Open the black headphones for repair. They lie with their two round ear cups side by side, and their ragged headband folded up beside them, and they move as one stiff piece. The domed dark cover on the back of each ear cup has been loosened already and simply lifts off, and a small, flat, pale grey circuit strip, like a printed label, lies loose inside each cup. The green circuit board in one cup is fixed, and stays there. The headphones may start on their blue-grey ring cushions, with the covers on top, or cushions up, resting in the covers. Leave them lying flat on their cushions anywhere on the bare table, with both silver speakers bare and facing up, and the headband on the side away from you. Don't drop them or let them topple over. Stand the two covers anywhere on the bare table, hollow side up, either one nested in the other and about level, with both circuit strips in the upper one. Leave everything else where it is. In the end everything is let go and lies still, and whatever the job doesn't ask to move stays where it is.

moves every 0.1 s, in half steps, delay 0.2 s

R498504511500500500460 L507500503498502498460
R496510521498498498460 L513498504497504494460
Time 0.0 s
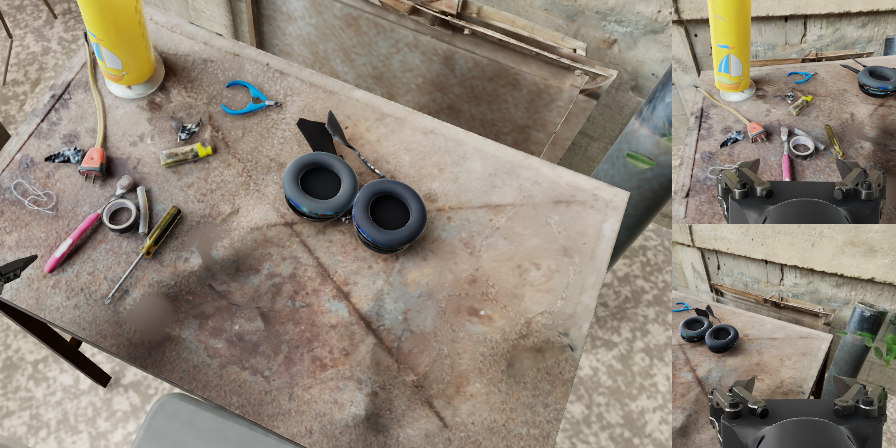C564 R573669279501557582600499500090e513638148 L392707352550557565579500439090e337666219

R492512530498496498460e529458501 L517496505497506493460
R492512532498496498466e533444500 L517498505495506493479e463484529
R489520527494496501478 L518498507495506495490e455478533
R489516527496496501489 L515504503495506497500
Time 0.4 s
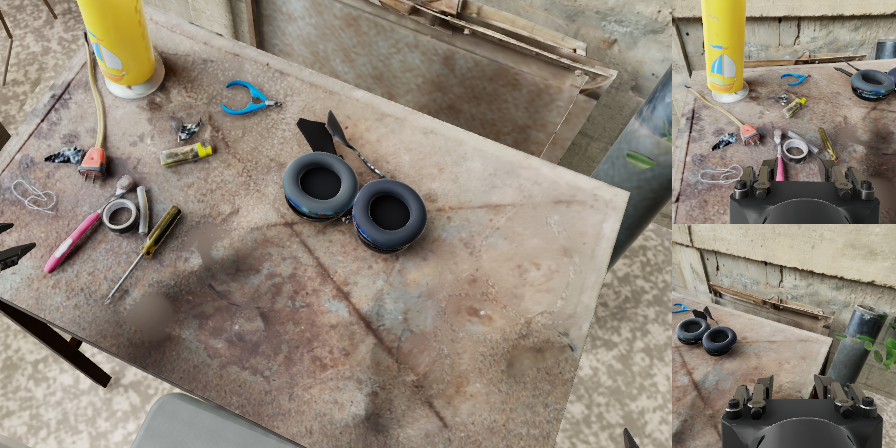C564 R573671284501557582600498500038e516635149 L396706353555556562577494436040e335666222

R489514529e532462506 L515502503495506495500
R491512528498498498500e532452508 L515500505495506493500e467482531
R488518525494496499500 L515498505495504493500e459472532
R489514529496496499500 L513504502495504495500
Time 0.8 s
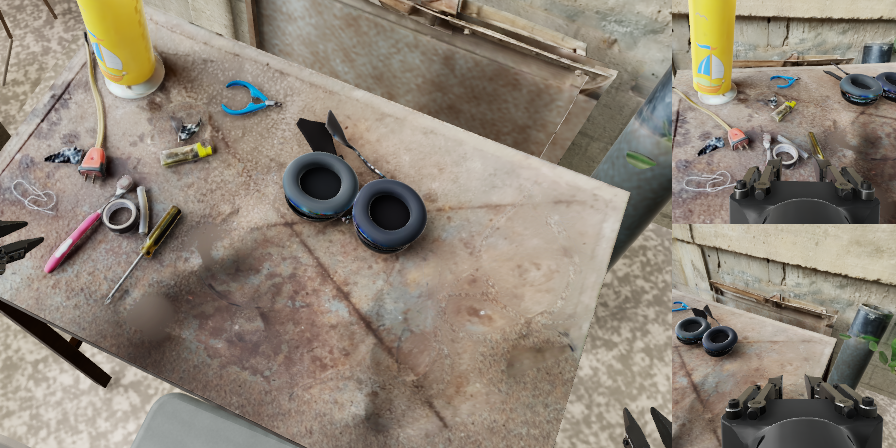C564 R572673289501558581600497501027e522628150 L399706354560555557574489433038e328664228

R492512530e535470514 L515502503495506495500
R490514531498496500500e536462516 L515500505495506495500e468478537
R489518527496494499500 L516498507495506495500e461468540
R491514528 L515504501495506495500
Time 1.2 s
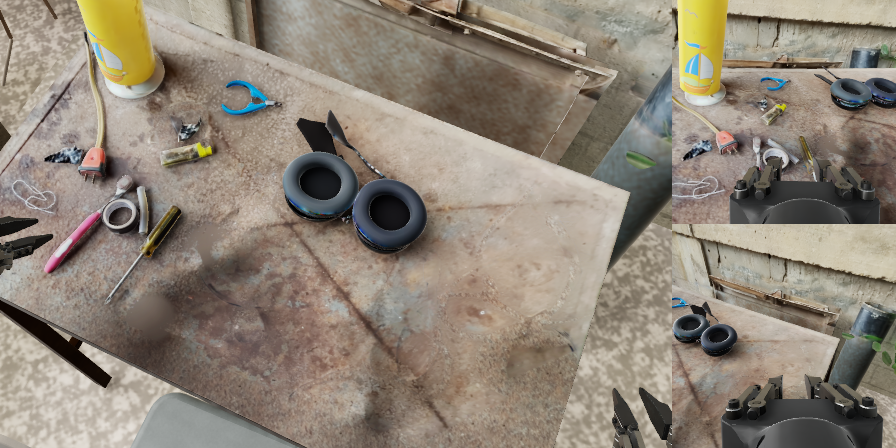C564 R571675295500559580600497503027e528624152 L403705355565555553571484431038e323661234

R493512530 L513502504495506495500
R491514528498498500500e534474520 L515500505495504495500e470472536
R491512528496496499500e537468523 L516498507495504495500e465462541
R491516526496496499500 L514504499495506495500
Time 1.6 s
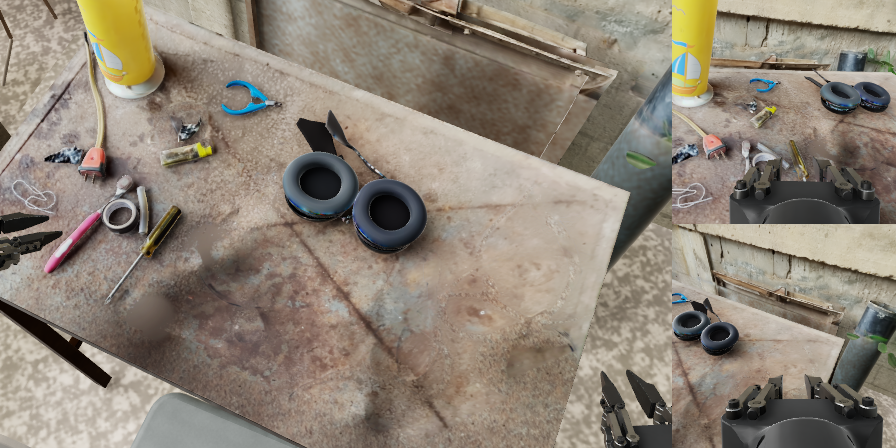C564 R570677300499560580600496504027e534621155 L406705356569553549568478429038e317657240

R491514528498496498500 L513502504495506495500
R491514528 L515500505495506495500e477474541
R492514530496498499500e536482528 L516498507497506494500e474466546
R493516528e536480530 L513504502495506495500
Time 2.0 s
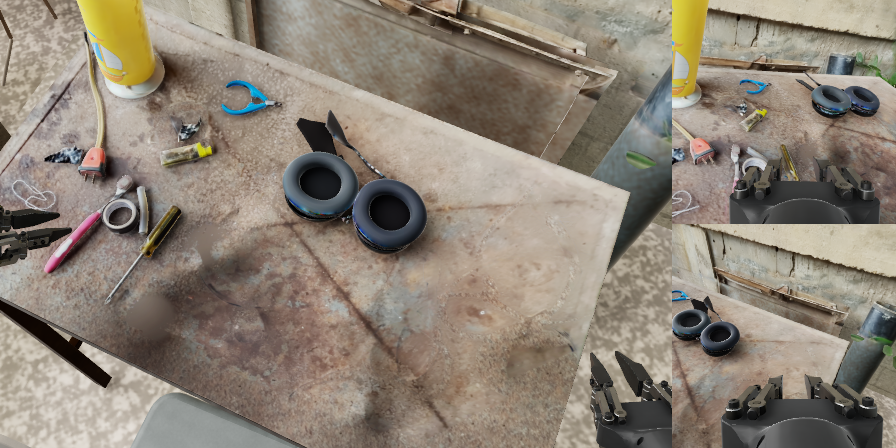C564 R569680306498561579600495506027e541618160 L410704357573552544563473427038e313653247

R491516528496496499500 L513504504493504495500
R493514528 L513500506495504495500e485480538
R492512530498496500500 L515498505497506494500e484472542
R491514528 L513502504495506495500
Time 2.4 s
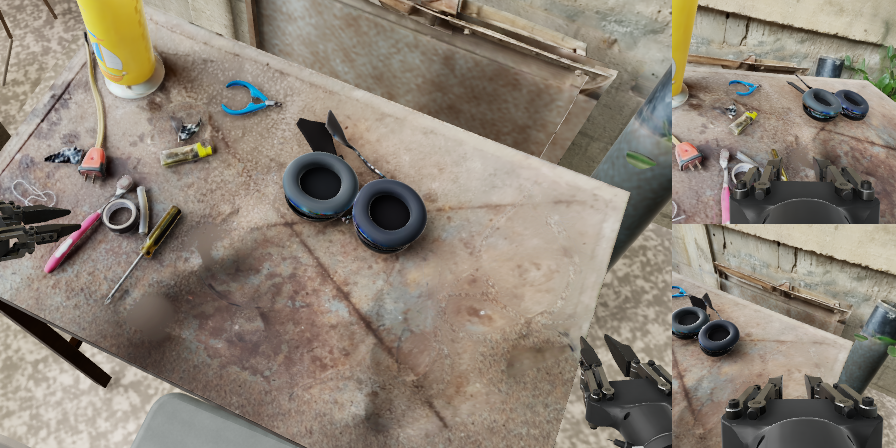C564 R568682311498563578600494507027e547616164 L413704357577550540559468426038e310649255

R493514528498496498500e530488529 L515502503495506495500
R491514528e530486531 L516498507495504495500
R491514528 L516498507495504493500e491480540
R489514529496498499500 L515498505495506493500e490476543
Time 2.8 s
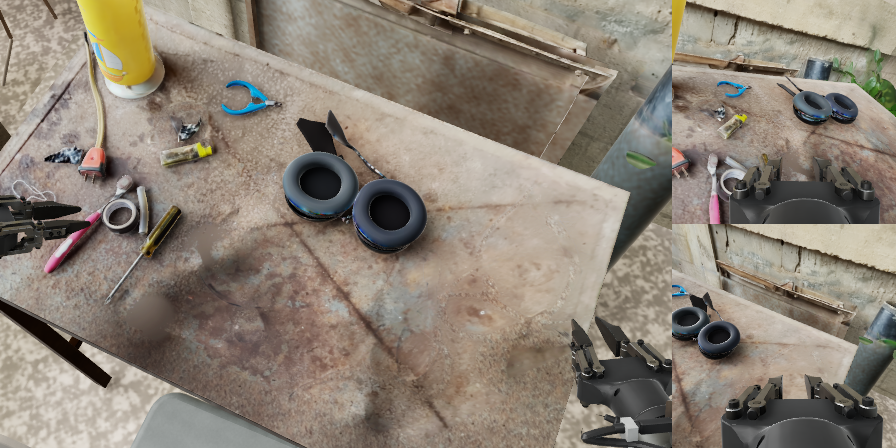C564 R567684317497564577599493509027e552616170 L416704358580548535555463425038e308645262

R491514528 L513504504495506495500
R491510528498496498500 L513502506495506495500
R491512526 L513498506495506495500
R491514528498496498500 L514498508497504494500
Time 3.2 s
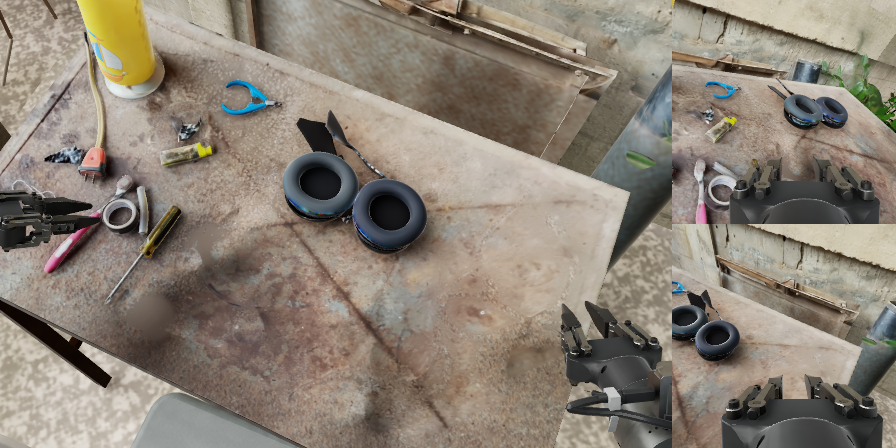C564 R565686322497565576599493511027e557616175 L419703359584546530550458425038e306643269

R487514529 L516498507497504494500
R489516527e525496534 L517498505495506495500e498482541
R487516527498498500500e523496534 L516498507495506493500e498480543
R489516527496496499500 L516500507495506495500
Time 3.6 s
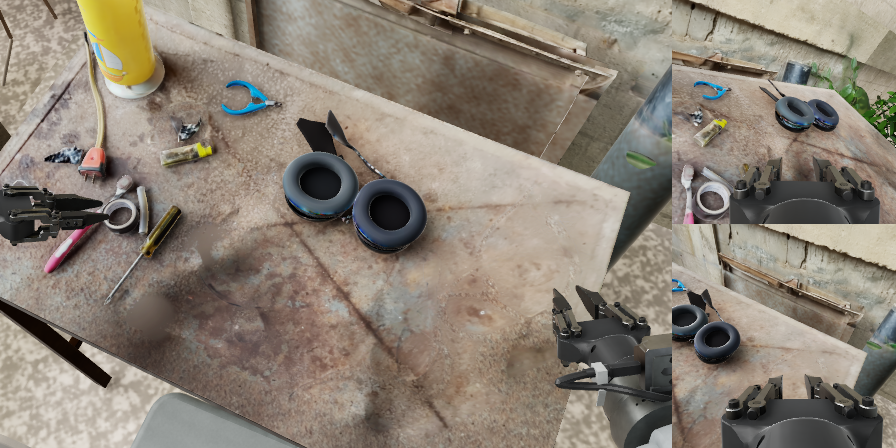C564 R564688327496566575599492512027e561617181 L423703360587543526545453424038e306641276

R487514527 L514500508495506495500
R489510527 L513496506497506494500
R488512525498496498500 L511500506497504494500
R488514525496496499500 L515500505495504495500
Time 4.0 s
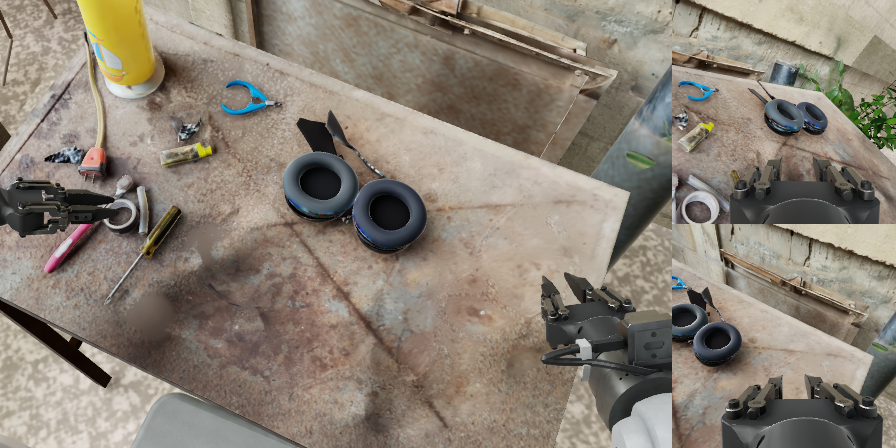C564 R562690332496567574599491513027e565617187 L426702361589540520540449424038e306637285

R487514527496496499500 L516500507495506495500
R485512527 L516498507497506494500
R485512527498496498500 L514500508497506494500
R484514525 L513500506495506495500
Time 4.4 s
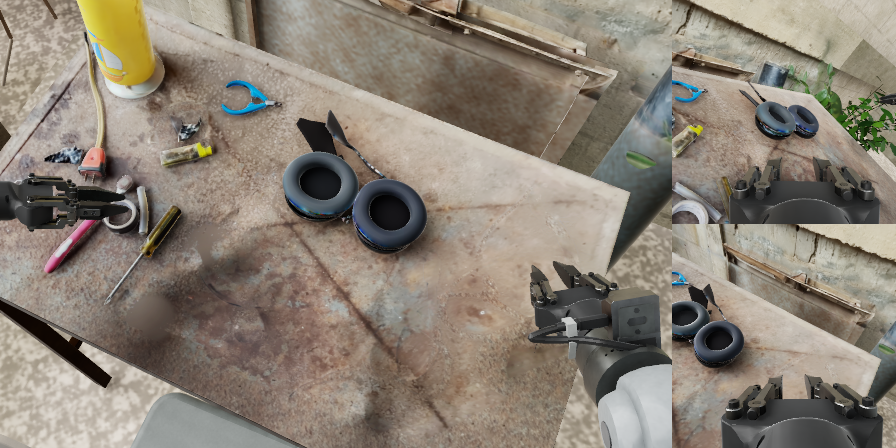C564 R560693337495569573598491516027e568619193 L430701362592536516535445424038e307635292

R485512527495496497500 L514498508495504495500
R486512523 L514498508497504494500
R485506527498496498500 L514496508497504493500
R484508525495494497500 L514496510497504493500
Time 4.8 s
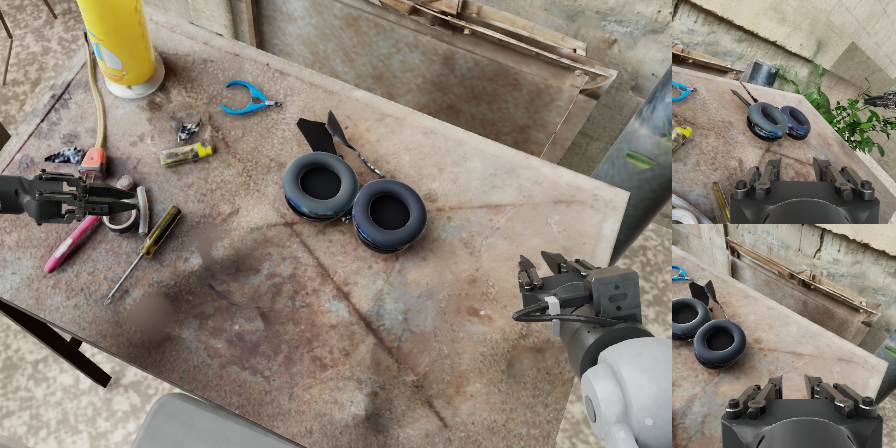C564 R557696341494571570598490518027e571621199 L433701362594533511529441425038e309638295

R483510528495494497500 L516498509495504495500
R483508528495494497500 L516496509495504495500
R483510528495494497500 L518494509497506493500
R483508530495494497500 L516498509497506493500
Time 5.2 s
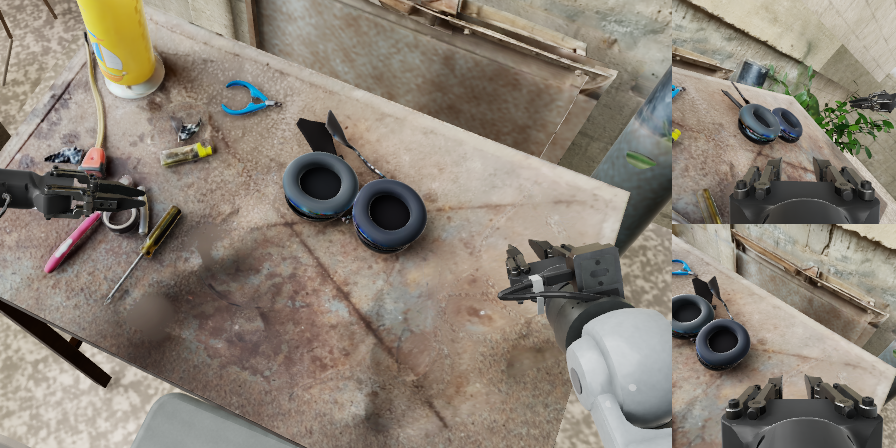C564 R555698345493574567597489522027e573623206 L436701363595529506524437426038e312648295

R483508528495494497500 L516498509495504493500
R484506525497494496500 L514498508497504494500
R484506523495494497500 L514498508497504494500e512512518
R482508524495494497500 L514498508495504495500e512510520
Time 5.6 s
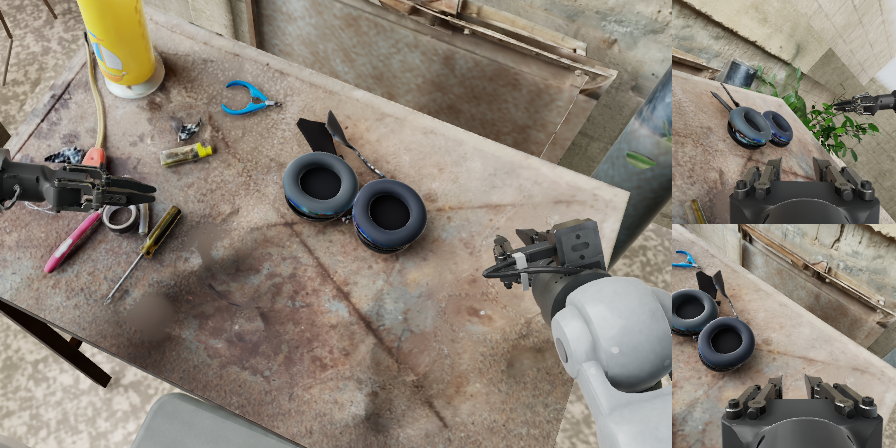C564 R552700350492576565596487526027e575624213 L439700364597525502518434427038e315655297

R479506528495492497500 L516498507495504495500
R479510526495494497500 L516496507497506493500
R481508526495494495500 L516498507497506493500
R478510525495494495500 L516498509495504495500e517510523
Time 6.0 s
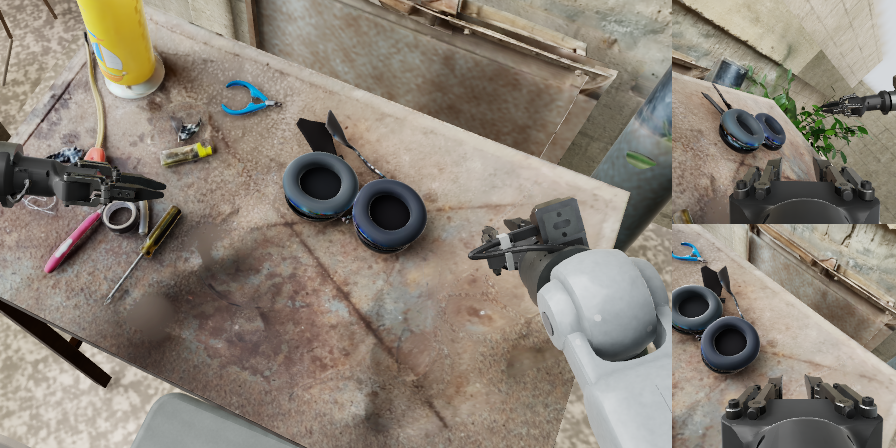C564 R549702355492578561594487530027e576624221 L443699364598520497512431429038e318658300

R481506526495494495500 L516498507495504495500e515504526
R482506524495494497500 L514498508497504494500
R484506523495494497500 L514498508497504494500
R482510522495494497500 L515498505495506495500
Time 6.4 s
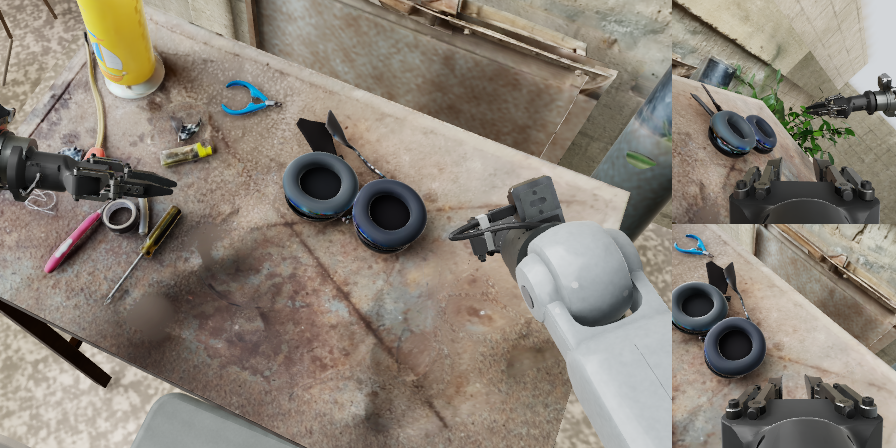C564 R545704359491581558593485534027e577621229 L446699366599516493507428431038e322661304

R478510523493492495500 L516498507495506493500
R477510521493492495500e496468552 L516498509495504493500e517502527
R478508525495494495500 L516500509495504495500e513496528
R478508525495494497500 L514500508497506496500
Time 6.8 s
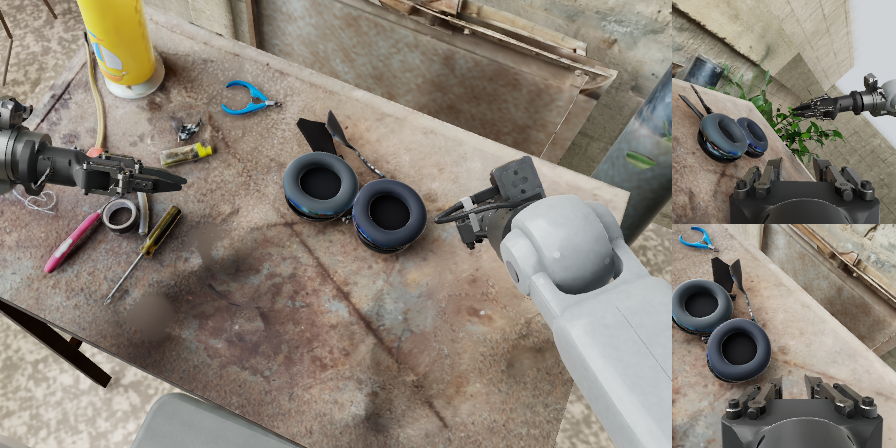C564 R541706363491583554591485539027e576617238 L449698366599510489501425434038e326665307

R478510523495494497500 L516498507497506494500
R481510520495494497500e487462551 L516498507495504495500
R479510520493494495500e484456554 L516498507495504495500
R484508521495494493500 L515498505495506493500e517500525
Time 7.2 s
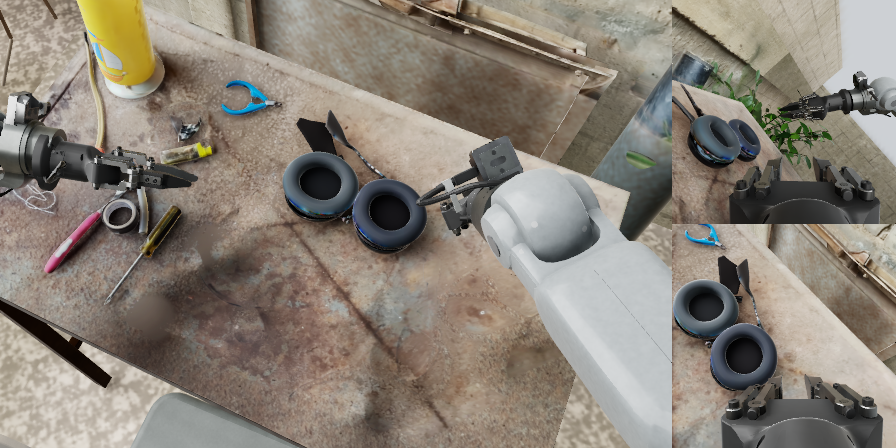C564 R537708367490585551589485542027e575614247 L452697367599507485495423436038e329666312

R480508524495492495500 L516500507495506493500e518496529
R479512520493494495500e478464553 L514502510497504494500
R479512520493494495500e474456558 L516498507497504494500
R482508524495492495500 L518498507495504495500
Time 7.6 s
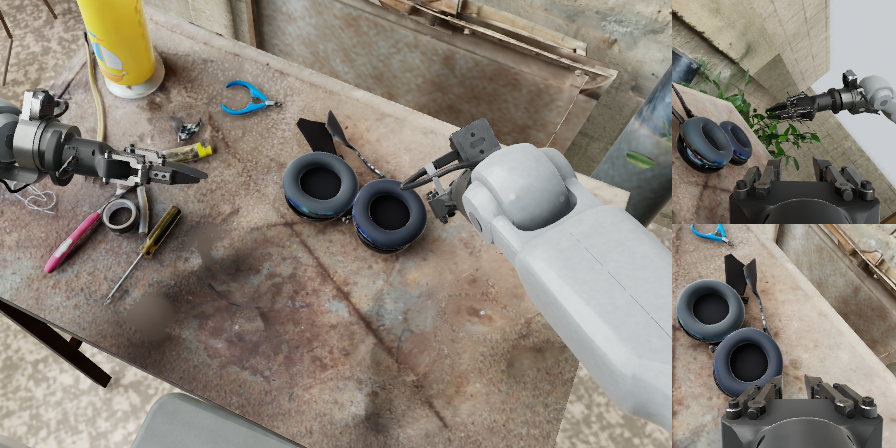C564 R534710371490588547587485546027e572608256 L455697368598501481489422439038e334667316

R482508524495494495500 L516498507495506495500
R482510522495494495500e469466553 L515498505495506495500e521496526
R477512519495494497500e464458556 L516498509495504495500e519492527
R484510521495494493500 L516500507497504494500
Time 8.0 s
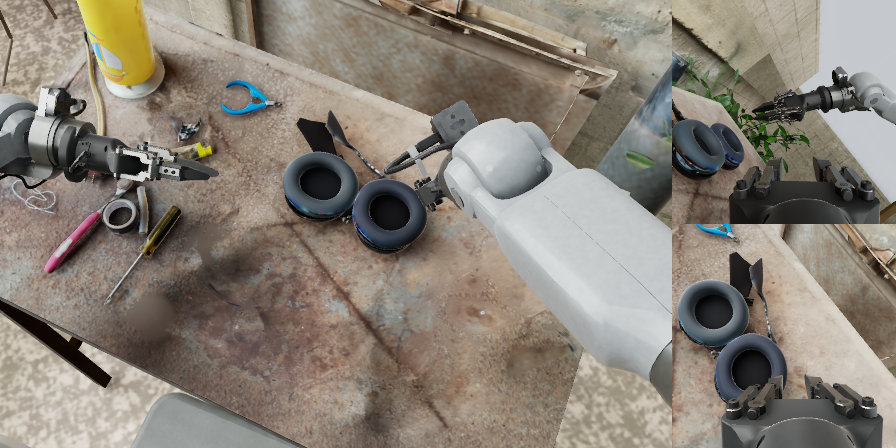C564 R530712375490589544585485550027e567602266 L459696369597496477483420442038e338669319

R482510522495494493500 L516500507497504493500
R477510521493492495500 L516500507495506495500
R477514519493492497500e453466554 L516498509495506495500e525496526
R480512522495494497500e447460555 L516496509497504494500e523494526
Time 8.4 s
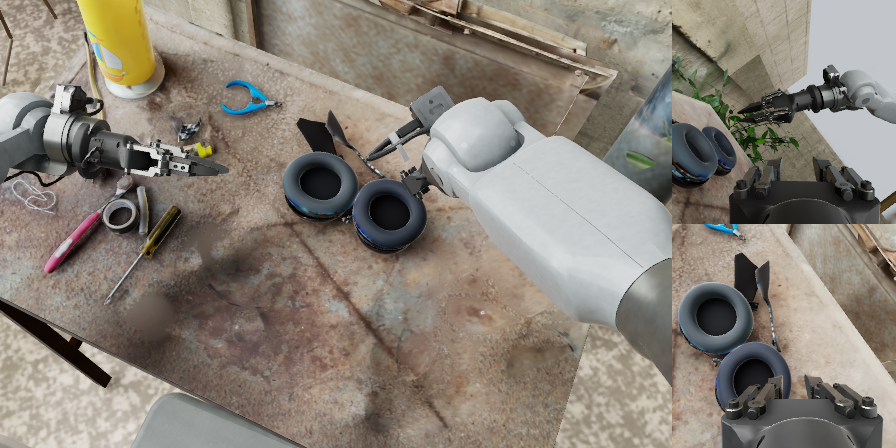C564 R526714379492591540582484554027e561597275 L462696370596491474478419446038e343670323

R486510521495494493500 L516500507497504494500
R482508522495494495500 L515500505495504495500
R488506512495496497500e460476534 L509502504
R488508510495496497500e454470535 L501502504
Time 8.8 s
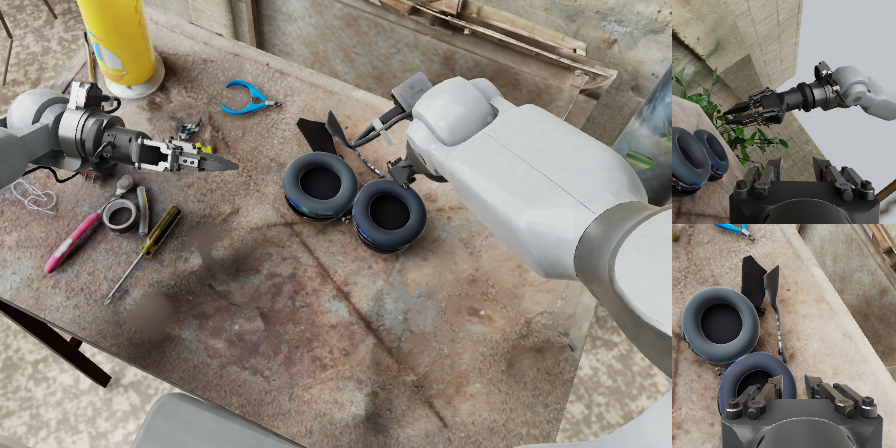C564 R522716383492593536580484558027e553592284 L465695371595486471472419449038e347670327

R492506514497496494500 Le499482515
R487506517497494496500 Le499480516
R486508513497496496500e459484530
R490508512497496496500e455480531
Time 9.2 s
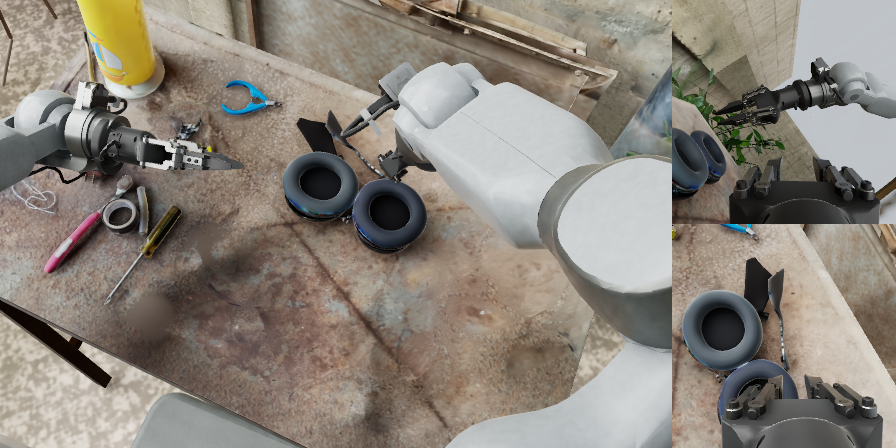C564 R520717385492594534578485560027e546589290 L466695371594486471472418449038e349669328

R492504510497496494500
R494502511497498496500
R492506510 Le500484512
R493508507498498498500e475496517 Le501482514
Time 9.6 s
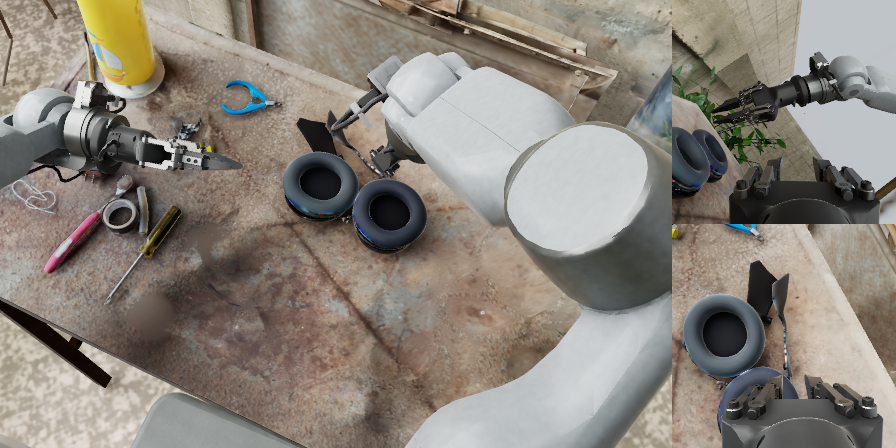C564 R518718387493594532577484562027e540588294 L466696371595486471472418450038e348668329

R491506506496496499500e473494517
R495502507
R496502509
R495506505498498498500
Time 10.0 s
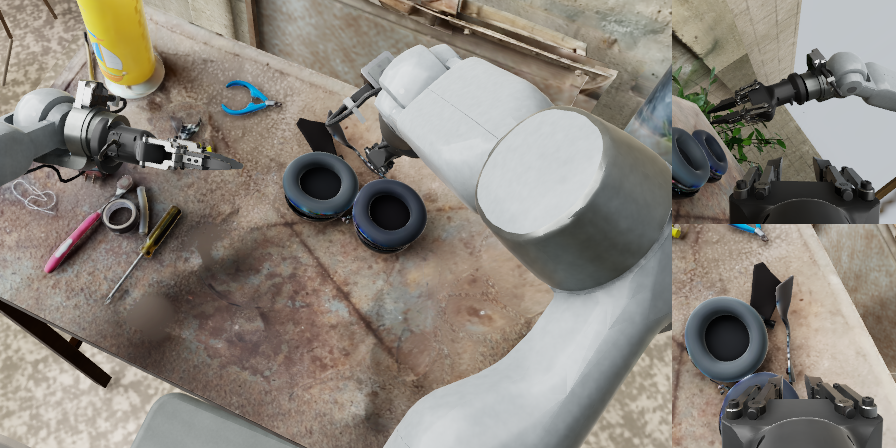C564 R516719389493595530576485563027e537588297 L466695371595486471472418449038e348666330

R493506503
R495504505497498496500 Le502486510
R493506505e480500512 Le502486512
R491506508
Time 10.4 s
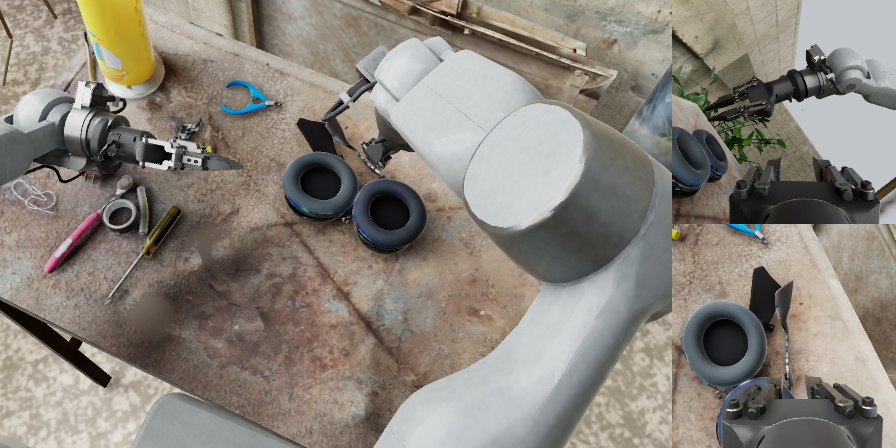C564 R516719390494595529575485564027e535588298 L466695371595486471472418449038e348666331

R493506505498496498500
R494506503
R499504504
hold
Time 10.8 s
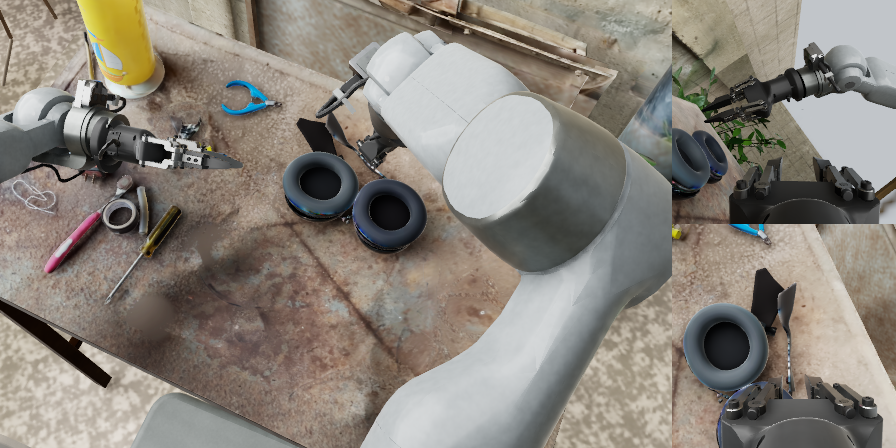C564 R514720391494596528574485566027e532589300 L466695371595486471472418449038e348665331

hold
hold
hold
hold
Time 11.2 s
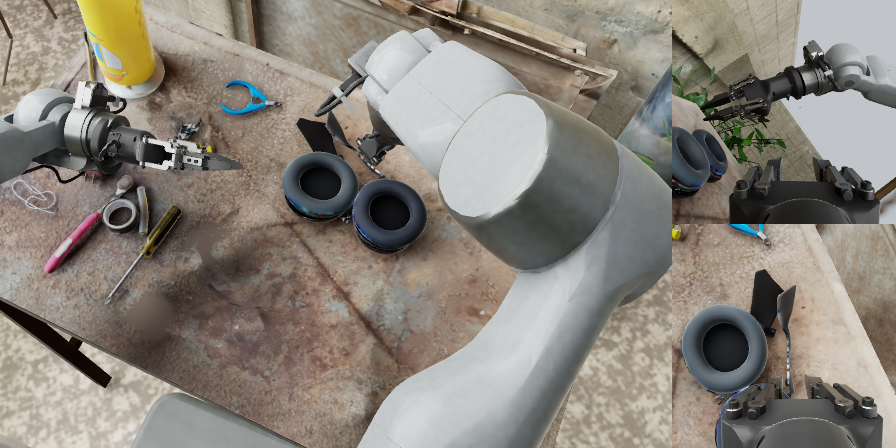C564 R514720392494596528574485566027e532590301 L466695371595486471472418449038e348664332

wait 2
R498512502
R497524505
R495530507
R497530507
R499524506
R499526506
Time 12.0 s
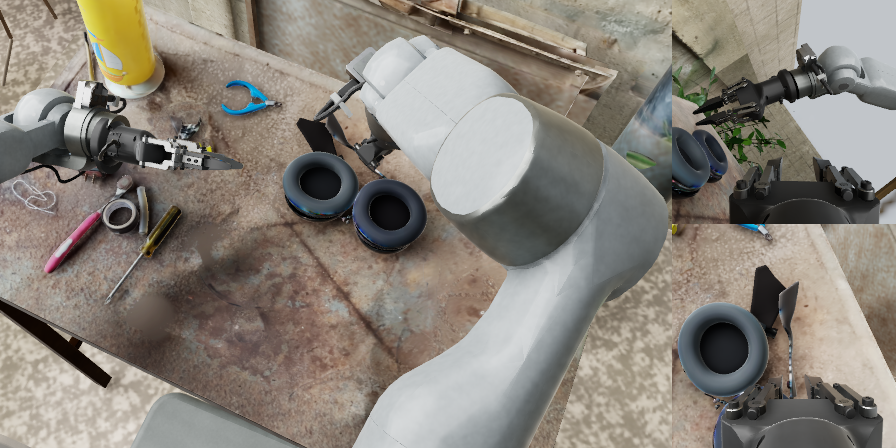C564 R513725393494596528574485566027e531593302 L466695371595486471472418449038e348664332

R498526509
R496530509
R496530509
R497524507e505528505
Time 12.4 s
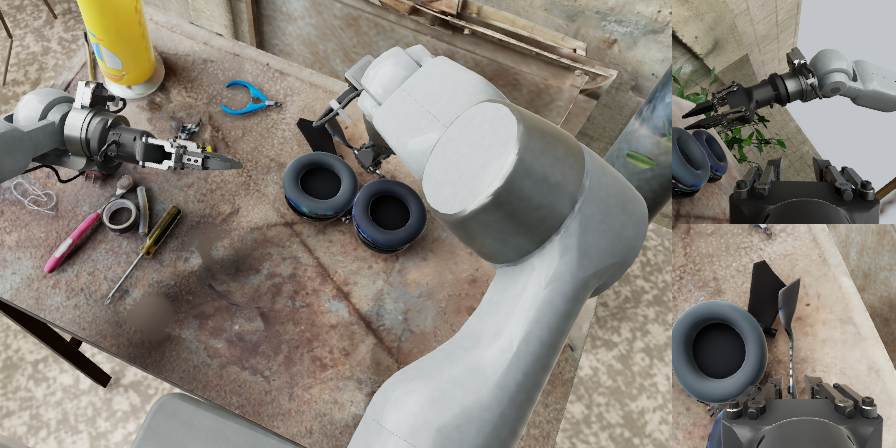C564 R513730394494596528574486566027e530597304 L466695371595486471472418449038e348664332

R499524506e507528505
R498524509
R502528508
R496528509
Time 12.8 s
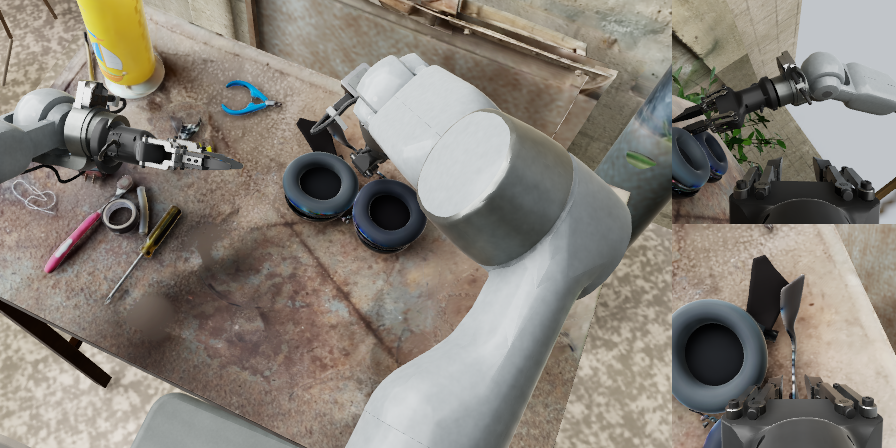C564 R513735395495596527574485566027e530602306 L466695371595486471472418449038e348664332

R495516505
R496506503500500500473
R498500502500500500473
R498500500500500500484
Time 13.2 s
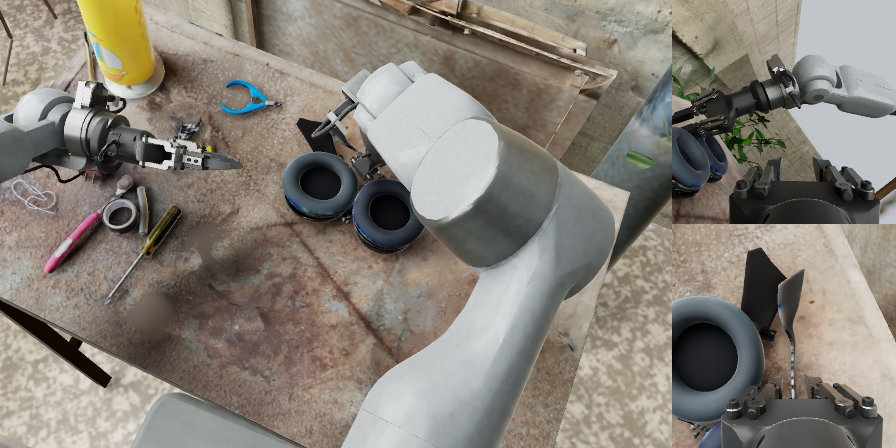C564 R513739396495596528574485566017e529605307 L466695371595486471472418449038e348664332

R498500500500500500493
R500500500500500500493
R500500500500500500493
R500492500
R500486500
R500468502e514486489
R501454504e516476487
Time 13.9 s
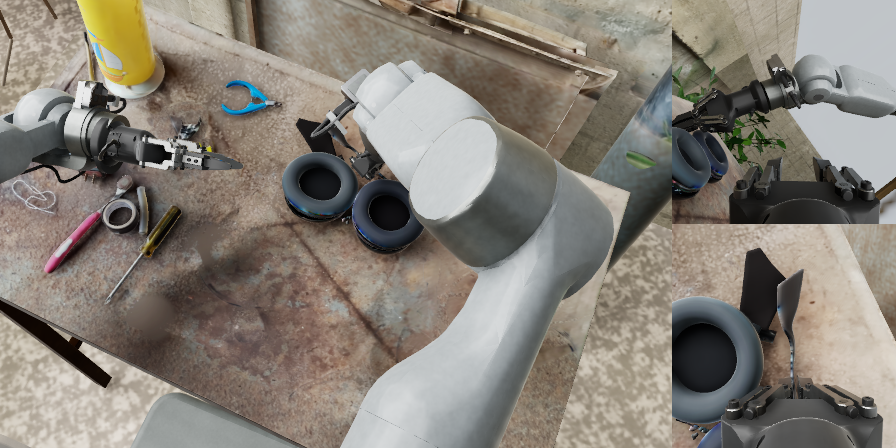C564 R512738396495596527574485566008e530604306 L466695371595486471472418449038e348664332

R499440506
R501432506
R501454506
R503478506
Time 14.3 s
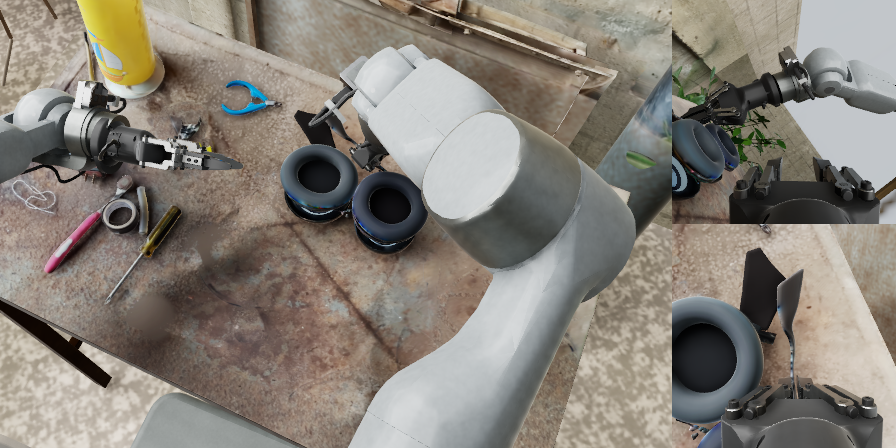C564 R512729395495596527574486566008e531600305 L466695371595486471472418449038e348664332

R502496500
R502496502
R503496504
R503496504
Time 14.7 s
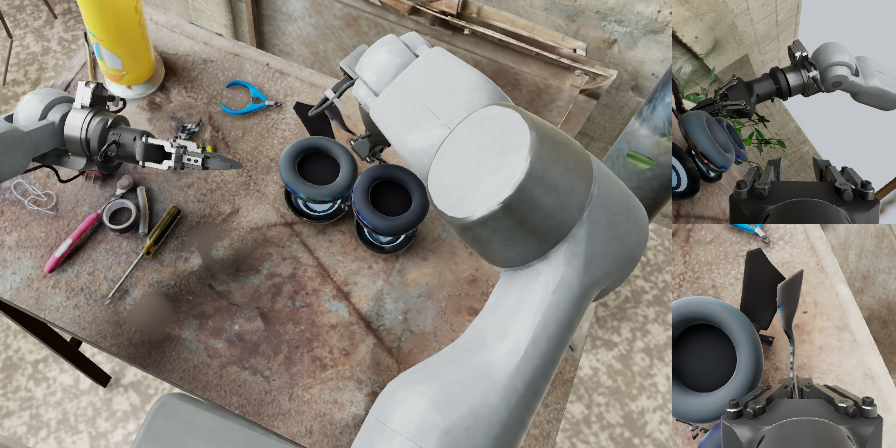C564 R513727396495596527574485566008e531597304 L466695371595486471472418449038e348664332

R503496504
R501496504
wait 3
R490494492502502510493
R485488485504504522493
R488486480505506524493
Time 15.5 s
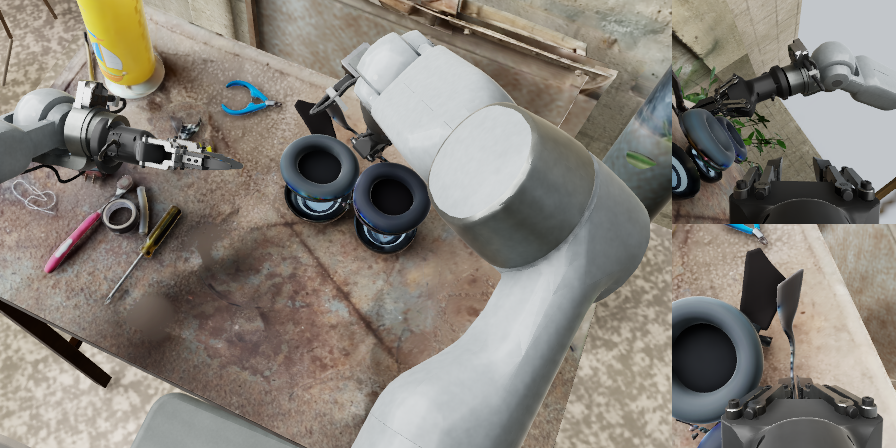C564 R511726396492596528574487566008e533597302 L466695371595486471472418449038e348664332

R492486479505508524493
R486484478505506526493
R488486480505506524493
R488488480505506524493
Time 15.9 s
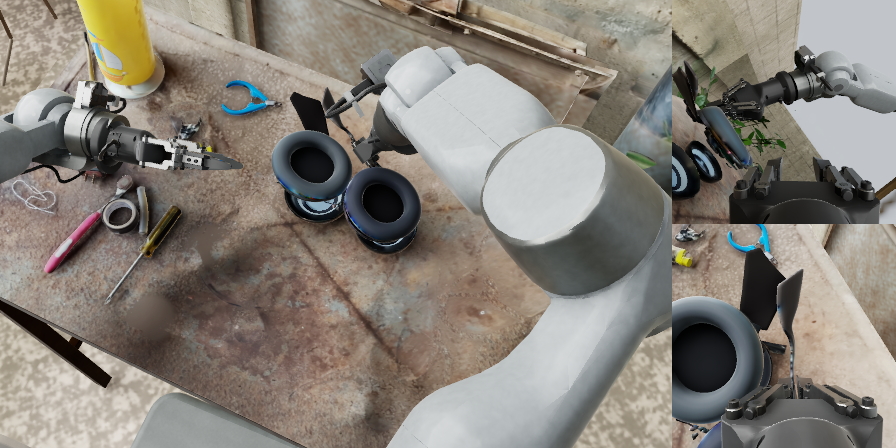C564 R508723393477592532578498562008e541597297 L466695371595486471472418449038e348664332

R484486479503506526493 Le502490510
R485488476503506524493e533504469 Le502488510
R486488478505508524493
R485490474503506524493
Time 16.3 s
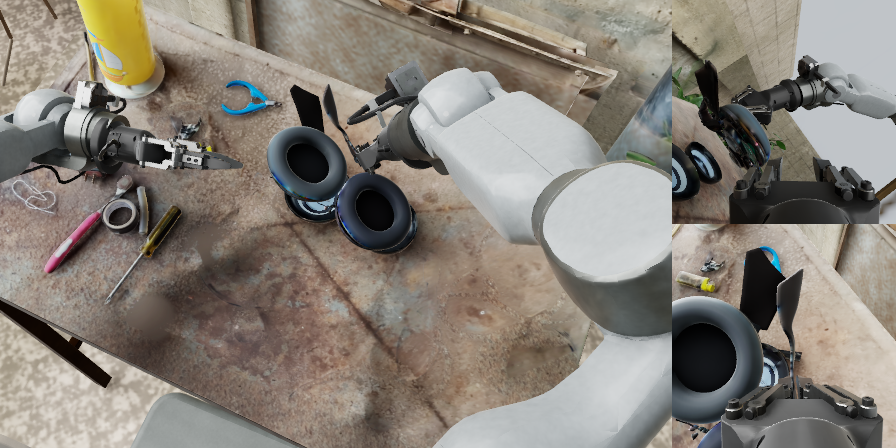C564 R505719390463585537580509559008e549598290 L466695371595486471472418449038e348663332

R487490476503506524493
R486490478505506524493
R481488477503506526493
R483490477503506526493
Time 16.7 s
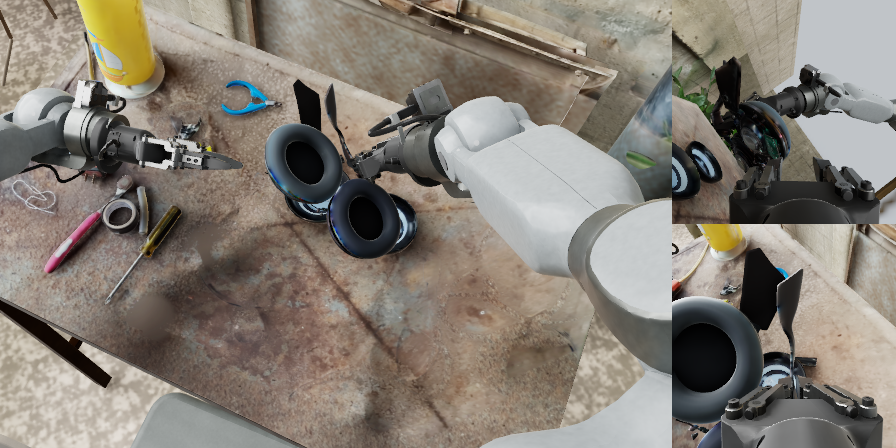C564 R502716386451577541580520557008e555600284 L466695371595486471472418449038e348663333

R486490478505506526493
R483490475503506526493
R483490477503506524493
R483490477503506524493
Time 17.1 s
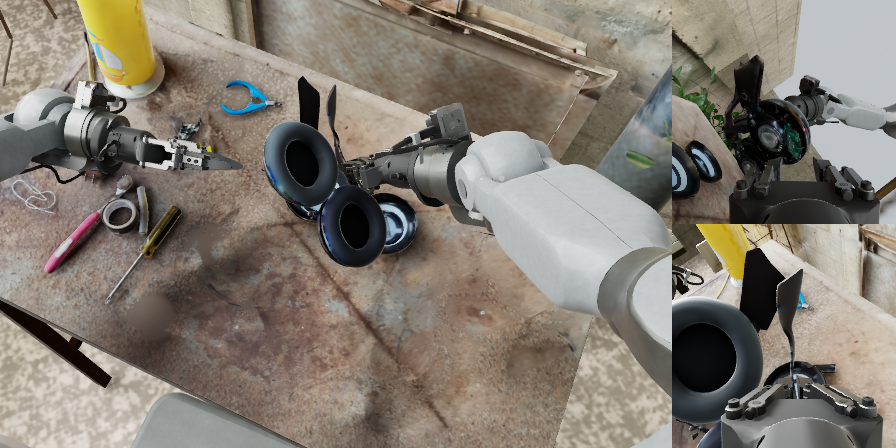C564 R498713382440566546577533554008e561605278 L466695371595486471472418449038e348663333

R481488475503506526493
R483490477503506524493e524536467 Le503490507
R483490477503506526493e522538467 Le503490507
R481488477505506528493
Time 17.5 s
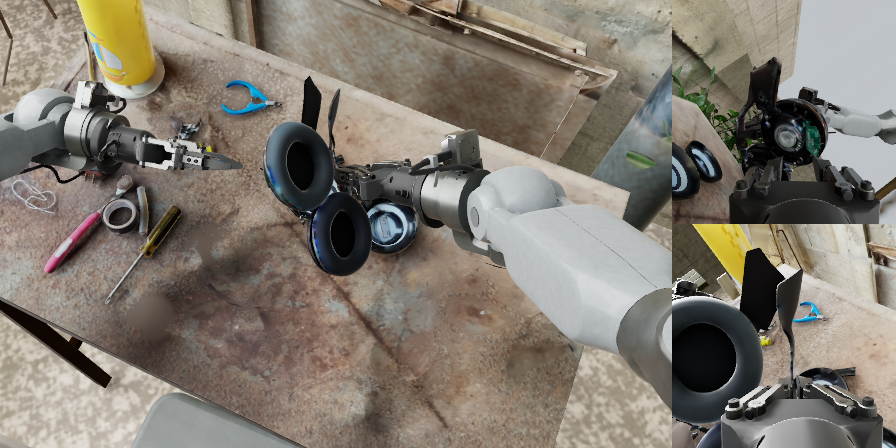C564 R495710379432554550573544552008e565610272 L466695371595486471472418449038e348662333

R483494477503506524493
R481492475503506524493
R479486476505506526493
R481490475503506524493
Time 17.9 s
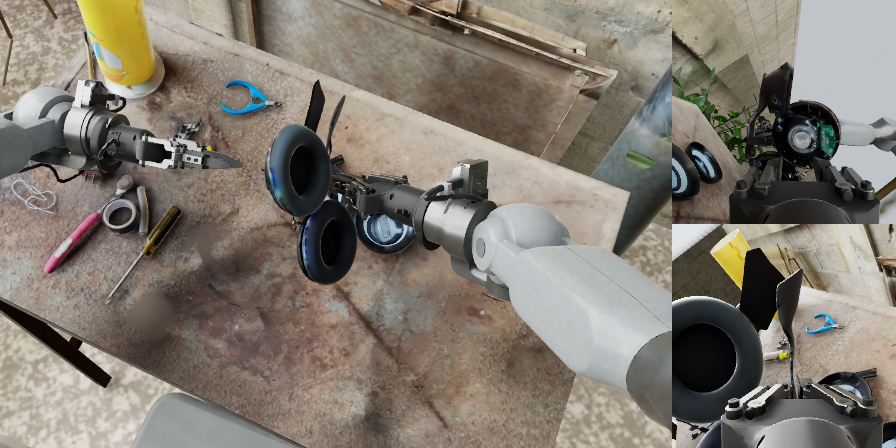C564 R492707375426539555567554551008e569616267 L466695371595486471472418449038e348662333

R483492477503504524493
R481488477503504526493
R483492477503506524493
R481492477503506526493
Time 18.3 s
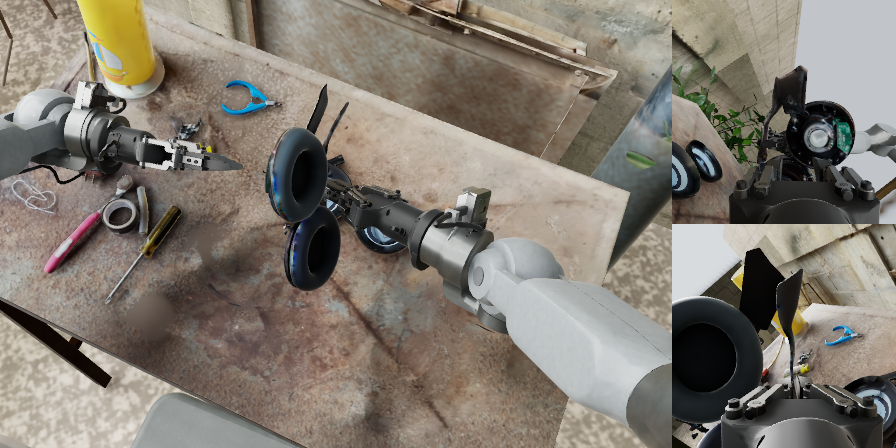C564 R489703372423524559558563551008e570622264 L466695371595486471472418449038e348662333

R479490476503504526493
R479492476503504524493
R484492479502504520493 L511498496
R484496483501504516493 L521496494
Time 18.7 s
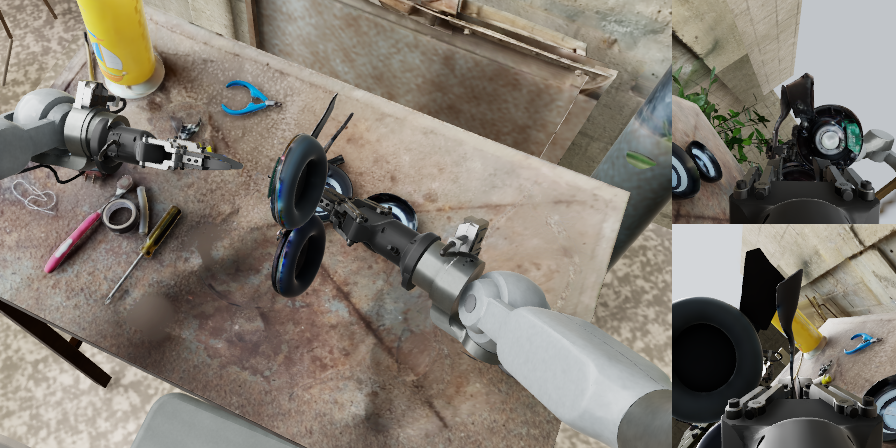C564 R486701368423509563549571551008e571628261 L466695371595486471472418449038e348662334

R487496486501502514493 L528492488
R487496486500502512493 L528492488
R490496490502502512493 L524492489
R490494488502502512493 L521494492
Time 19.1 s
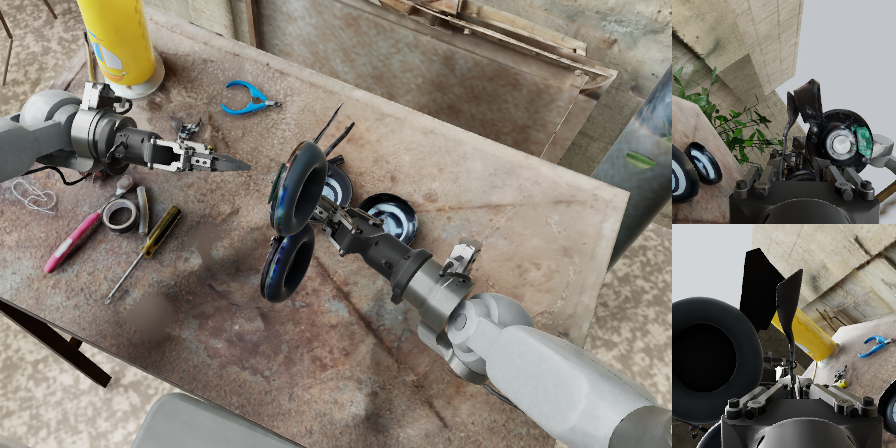C564 R484699366424500565543574551008e571632260 L470695370595487471473418449038e349662334

R490500490502500508493 L517494493
R490498492499500506493 L517494493
R491496494499500506493 L517494493
R488494492502500508493e498518492 L517494493
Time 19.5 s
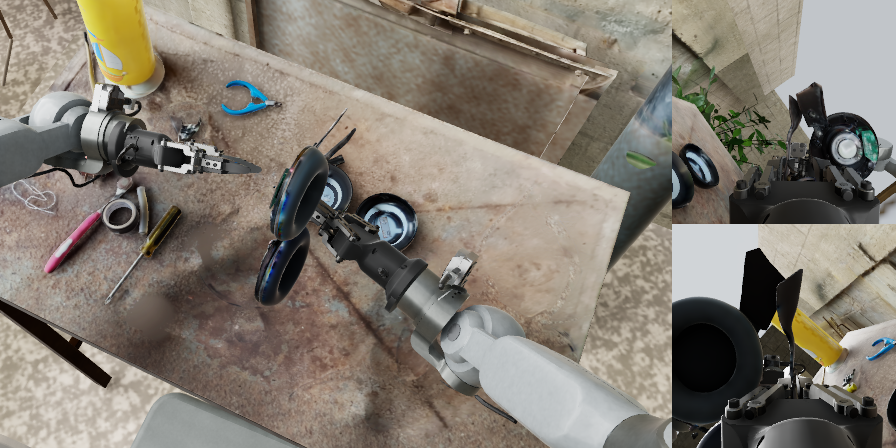C564 R483699365425495566540576551008e571635259 L473695369595487471473418449038e350662334

R490498492502500508493e498518492 L515496493
R494500491501502506493 L513496495
R495500495501502506493 L513494495
R493498493499500506493 L511494494
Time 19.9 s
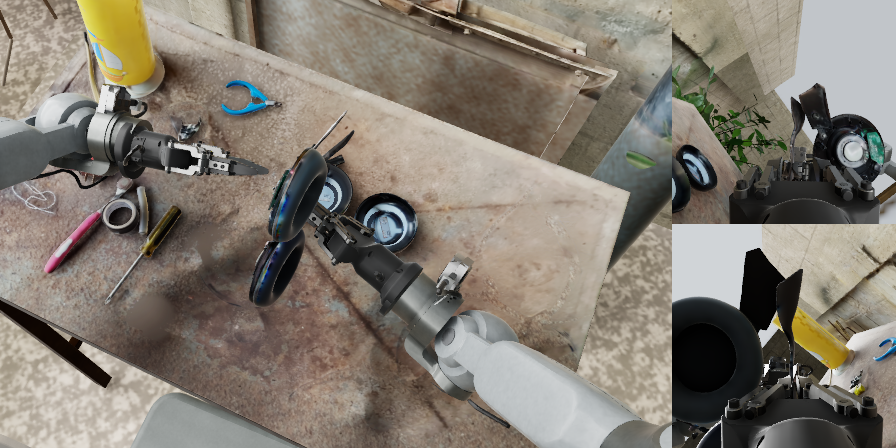C564 R482698364426491566537577552008e571637259 L475694369595487471473418449038e350663334

R493498493499500506493 L511494494
R491496494 L513496493e510496508
R490498492501500506493 L513496493
R490496492501500506493 L513498491
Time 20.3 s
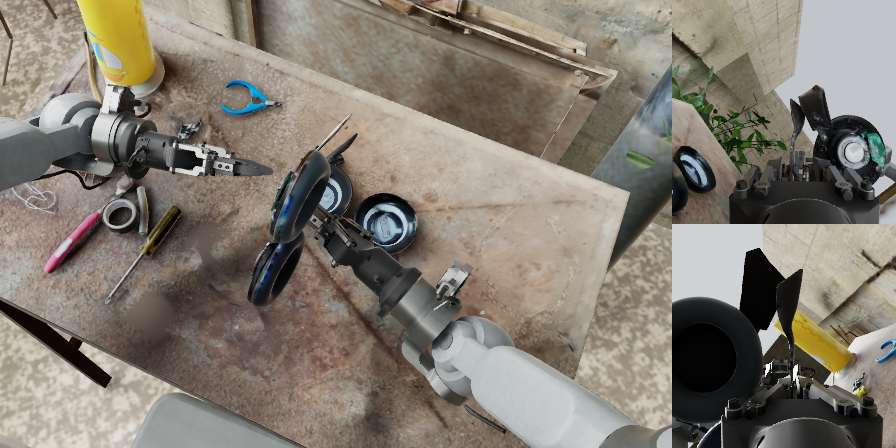C564 R482697363426489567535578552008e570638258 L477694368595486471473418449038e351663335

R491500494501500506493 L513498493
R491496494 L513498493
R489498494499500506493 L513496493
R491498494 L511496494
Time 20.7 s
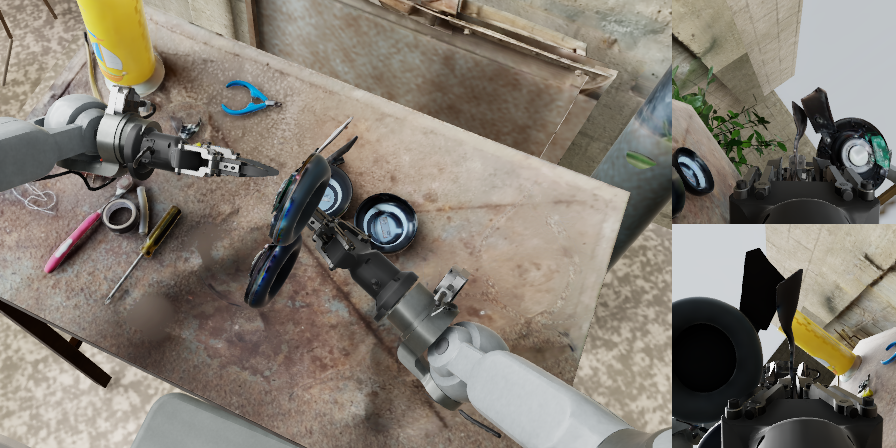C564 R481696362427486567533579552008e570639258 L478694368595486471473418449038e352662335

R491500494 L507496495
R491498496 L504498497
R493498497 L504498497
R493498497 L504498497
